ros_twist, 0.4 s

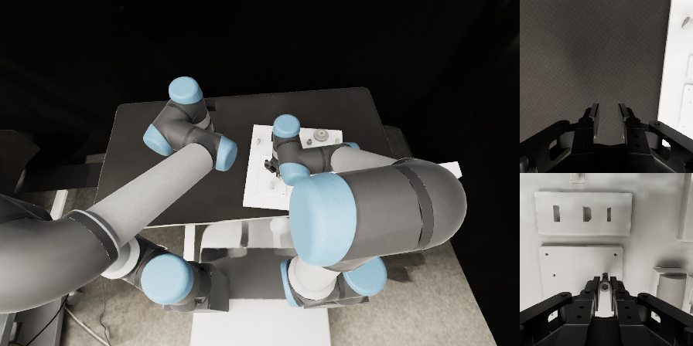R 373 -77 60, 0 0 -100, -14 -99 0, 12. L 429 179 181, 9 -1 -100, -9 -100 0, 23. Camera -96 3 949, 47 0 -88, -4 -100 -2

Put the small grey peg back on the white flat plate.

right_twist: {linear: {x: -0.001, y: 0.000, z: 0.011}, angular: {x: 0.00, y: 0.00, z: 0.00}}
right_gripper: {position: 0.000}
left_twist: {linear: {x: 0.000, y: 0.000, z: 0.000}, angular: {x: 0.00, y: 0.00, z: 0.00}}
left_gripper: {position: 0.023}
